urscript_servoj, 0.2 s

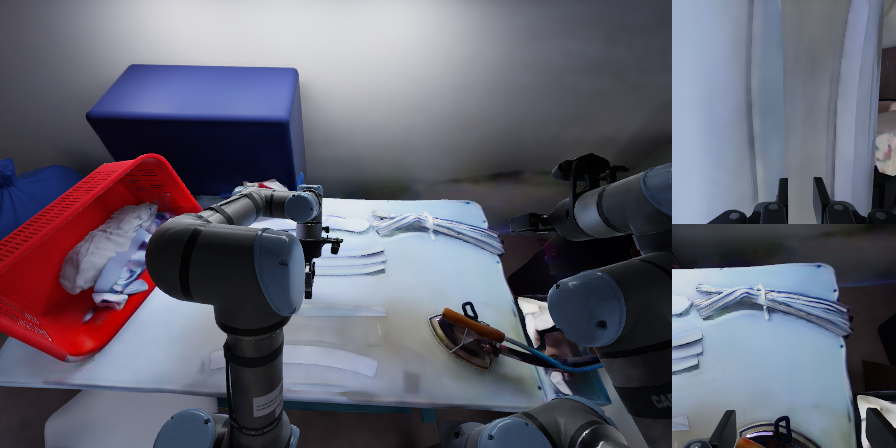R joints -73 -53 -113 -76 81 16, 373 -376 424, 48 -1 -88, -1 -100 0, 88. L joints -96 -119 -97 -99 86 85, 391 118 64, -70 0 -71, -71 0 70, 20. Camera -47 31 953, 62 1 -78, 3 -100 1
servoj([-1.2694, -0.9252, -1.9710, -1.3344, 1.4218, 0.2763]) # right
rq_move(0) # right
servoj([-1.6741, -2.0682, -1.6846, -1.7321, 1.5009, 1.4907]) # left
rq_move(196) # left

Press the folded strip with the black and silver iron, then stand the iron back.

servoj([-1.6490, -1.8127, -1.8497, -1.5431, 1.5376, 1.4945]) # left
rq_move(198) # left
